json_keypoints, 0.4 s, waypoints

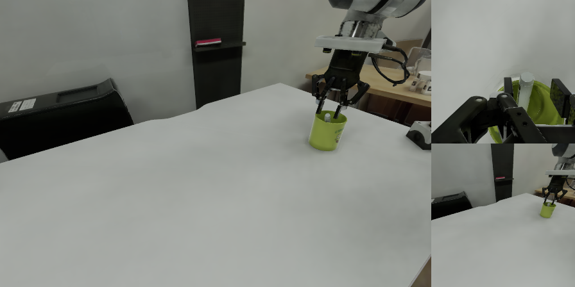R 550 -184 119, -10 33 -94, 97 22 -2, 39. Camera 270 362 389, 70 -44 -57, -55 -84 -2
{"arm": {"points": [562.2, -223.6, 232.2, 521.3, -190.9, 120.2, 579.3, -177.6, 118.7]}}

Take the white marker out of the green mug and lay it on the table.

{"arm": {"points": [555.8, -219.3, 226.7, 516.4, -189.0, 113.6, 573.9, -174.4, 113.0]}}
